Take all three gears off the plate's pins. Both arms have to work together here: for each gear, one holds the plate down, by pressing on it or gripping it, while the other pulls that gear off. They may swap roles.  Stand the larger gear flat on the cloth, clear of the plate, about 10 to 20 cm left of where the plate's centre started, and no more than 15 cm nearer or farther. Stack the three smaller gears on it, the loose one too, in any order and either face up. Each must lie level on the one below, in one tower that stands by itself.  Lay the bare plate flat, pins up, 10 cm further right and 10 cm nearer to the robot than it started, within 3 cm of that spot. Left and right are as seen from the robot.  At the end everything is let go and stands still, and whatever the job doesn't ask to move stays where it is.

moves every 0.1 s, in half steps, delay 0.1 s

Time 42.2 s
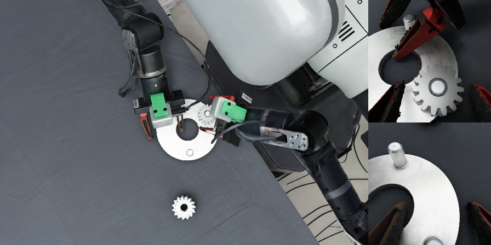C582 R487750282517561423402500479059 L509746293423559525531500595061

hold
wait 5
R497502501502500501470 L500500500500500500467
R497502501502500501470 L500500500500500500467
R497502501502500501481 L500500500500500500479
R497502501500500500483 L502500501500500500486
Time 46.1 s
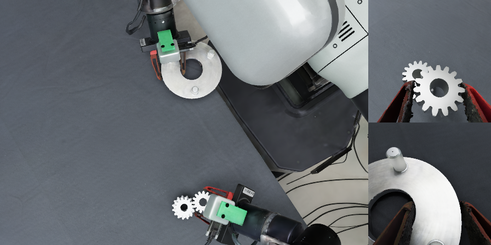C582 R490747315515563424402499480044 L505723246425559531538500592042

R505494496
R502498497
hold
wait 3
R500506500 L483502497
R500514500 L468502491
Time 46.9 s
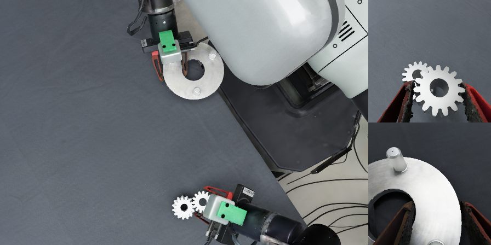C582 R491746314516562423402500479044 L504723246425559531538500592042

R500518500 L452508486
R500518500 L449514487
R502514501 L467518493
R499516502 L486518500
R498516503 L498512503
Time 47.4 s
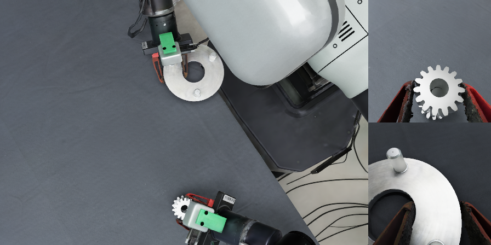C582 R491748313517561423402500479044 L496726242425559531538500592042

R498512503 L501508503
R497510505 L501506503
R497510505 L501504503
R497510505 L501504503
R497510505
R497508505
R497508505
R497508505
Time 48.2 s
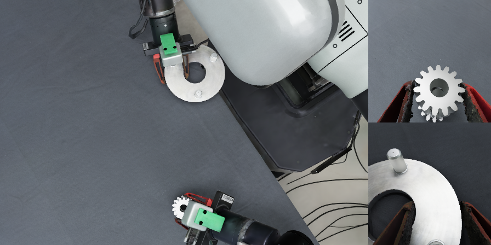C582 R492749313517561422402500479044 L495727243425558531538500592042

R497508505
R497508505
R497508505
R497508505502500501518 L500500500500500500518
R497508505502500501518 L500500500500500500518
R496504502502502501513 L501500498501500498514
R496500502
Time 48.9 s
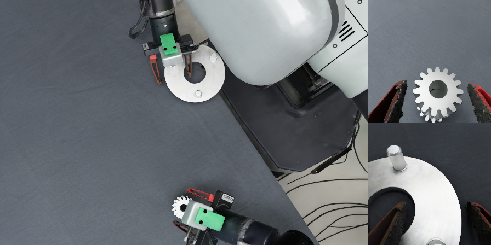C582 R492750313517561422402500479059 L495727243425558531539500592058

hold
hold
hold
hold
hold
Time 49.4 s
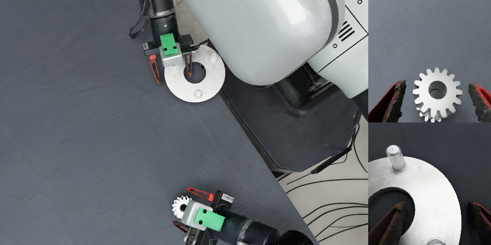C582 R492750313517561423402500479060 L495727243425558532539500592059

R501484503 L503484499
R500466504 L506468499
R494432525 L525434490
R488406542 L542414482
R479420560 L557426470
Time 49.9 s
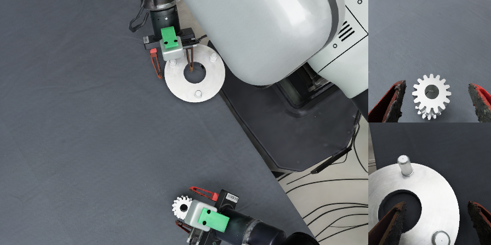C582 R492742316517561423402501479060 L498718243426558533540499592059

R472446570 L562448466
R477470559 L551472471
R485482543 L534482479
R494488520 L517492492
R500492507 L506496499
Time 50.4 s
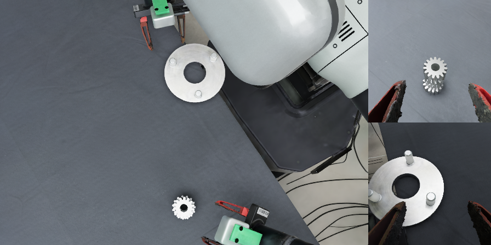C582 R488733328515562423402500480060 L509709237425559531539500592059

R503492499
R504492498
R502492497
R503492495
R502494497
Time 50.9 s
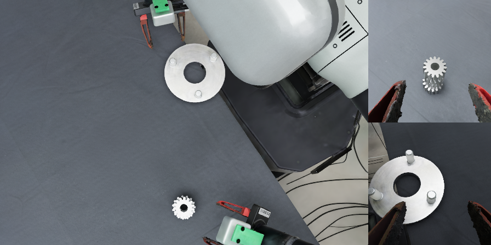C582 R488732329516562423402500480060 L509708237425559531539500592059

R501496498
hold
hold
hold
hold
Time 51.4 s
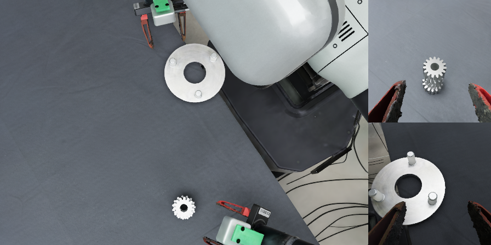C582 R488732329516562423402500480060 L509708237425558532539500592059

hold
hold
hold
hold
hold
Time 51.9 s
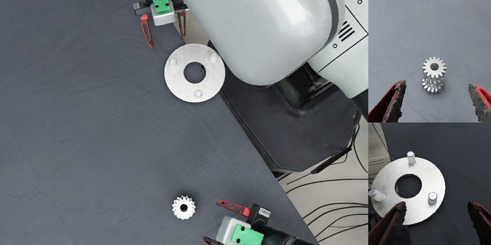C582 R488732329516562423402500480060 L509708237425558532539500592059

hold
hold
hold
hold
hold
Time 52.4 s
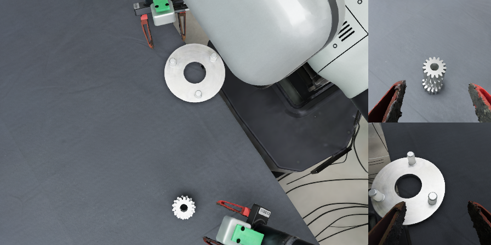C582 R488732329516562423402500480060 L509708237425558532539500592059

done
